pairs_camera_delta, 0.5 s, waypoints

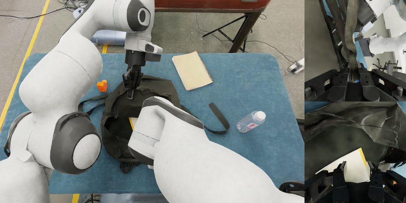R -34 138 787, -38 -3 93, -91 -16 -38, 40. L -78 -30 695, -15 95 26, -34 20 -92, 8. Camera 861, -1 -39 -92

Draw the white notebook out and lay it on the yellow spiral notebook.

R: position x=-36 y=-35 z=+32 rotation rx=+8.3 ry=+3.6 rz=-4.9 | L: position x=-2 y=-2 z=+1 rotation rx=+0.2 ry=-0.3 rz=+0.2 grip=-8
